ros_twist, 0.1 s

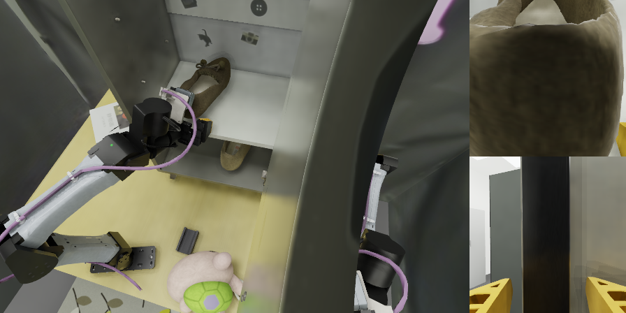R -158 -93 485, -3 91 42, 100 3 1, 49. L 303 52 343, 79 -43 -43, -48 -87 -2, 92. Camera -153 -39 889, 50 -3 -86, -7 -100 0

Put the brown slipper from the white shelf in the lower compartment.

right_twist: {linear: {x: 0.000, y: 0.000, z: 0.000}, angular: {x: 0.00, y: 0.00, z: 0.00}}
right_gripper: {position: 0.050}
left_twist: {linear: {x: 0.011, y: -0.004, z: -0.002}, angular: {x: -0.02, y: 0.04, z: -0.02}}
left_gripper: {position: 0.093}
